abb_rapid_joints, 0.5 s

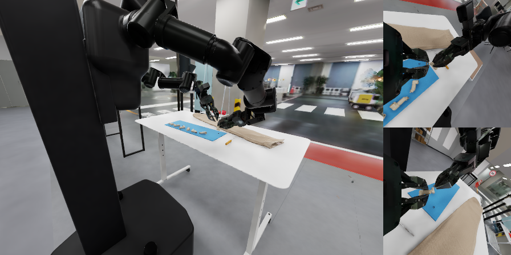R joints -52 -55 71 -66 -60 25 70, 424 -234 81, -5 87 -49, 70 -32 -64, 15. L joints -61 12 -77 -80 1 19 -53, 436 -194 110, -4 -63 -77, -83 45 -32, 12. Camera -281 -703 361, 66 67 -33, 71 -70 0
T_ROB_R: MoveAbsJ [-52.3,-55.3,71.1,-66.2,-59.6,24.8,70.3], vmax, fine, tool0;
T_ROB_R: g_MoveTo 14.6;
T_ROB_L: MoveAbsJ [-61.2,11.9,-76.7,-79.7,0.6,18.5,-53.0], vmax, fine, tool0;
T_ROB_L: g_MoveTo 12.1;

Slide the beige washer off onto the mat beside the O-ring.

T_ROB_R: g_MoveTo 0.0;
T_ROB_L: MoveAbsJ [-47.3,9.8,-67.7,-85.9,6.0,46.8,-35.4], vmax, fine, tool0;
T_ROB_L: g_MoveTo 9.9;
